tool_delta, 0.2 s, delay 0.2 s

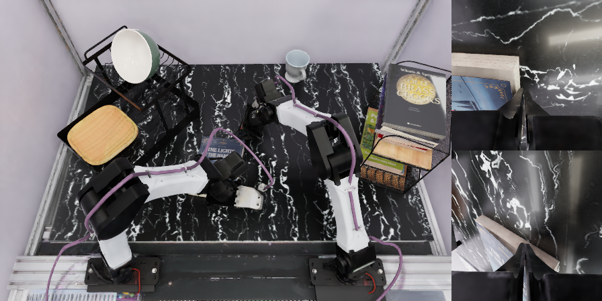R 22 948 608, -59 78 23, 76 63 -16, 0. L -27 953 381, 27 96 8, -19 14 -97, 0. Camera 975, -1 86 50, 100 1 0

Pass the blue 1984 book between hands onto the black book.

R494520497497494504500 L501486500508499499500
